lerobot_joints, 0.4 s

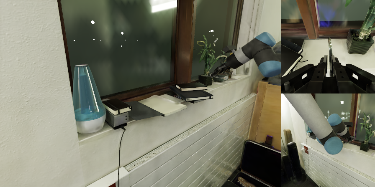R joints -214 -57 115 -193 -65 -22, 688 -174 103, 76 -1 -64, -2 -100 -1, 8. Camera 239 743 288, 74 -60 -30, -64 -77 -2
{"j1.pos": -213.7, "j2.pos": -56.6, "j3.pos": 114.9, "j4.pos": -193.2, "j5.pos": -65.4, "j6.pos": -22.3, "grip.pos": 10}

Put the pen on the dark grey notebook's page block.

{"j1.pos": -209.2, "j2.pos": -63.2, "j3.pos": 118.4, "j4.pos": -191.4, "j5.pos": -68.6, "j6.pos": -18.8, "grip.pos": 0}
